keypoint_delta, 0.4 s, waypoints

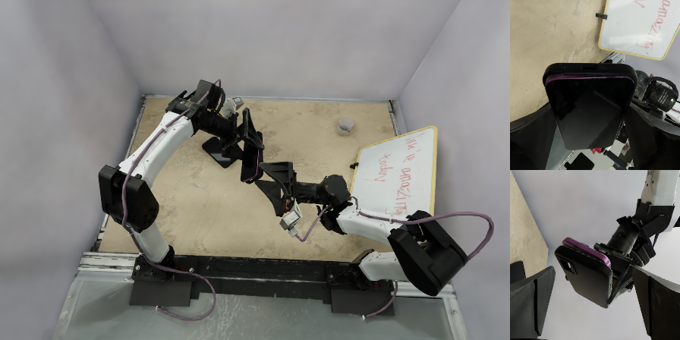R 13 652 344, -99 -13 5, 13 -99 3, 88. L -13 657 435, 79 61 2, 61 -79 -1, 75. Camera 910, -1 87 49, 100 1 0

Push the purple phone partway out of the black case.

R496519459499495520516508580 L489510492452564538494488513
